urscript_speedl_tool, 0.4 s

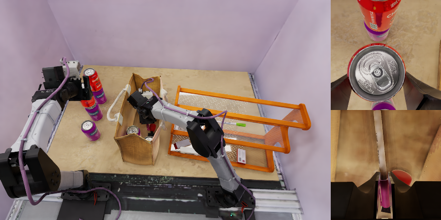R -73 811 470, -8 87 48, 99 2 13, 11. L -355 647 516, 3 63 77, 100 -4 -1, 68. Camera 860, 2 83 55, 100 -2 0

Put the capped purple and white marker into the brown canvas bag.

speedl(in_tool([0.001, 0.005, 0.002, -0.01, -0.01, 0.01]), a=5) # right
rq_move(255) # right
speedl(in_tool([0.001, 0.001, -0.001, 0.00, 0.01, -0.01]), a=5) # left
rq_move(112) # left
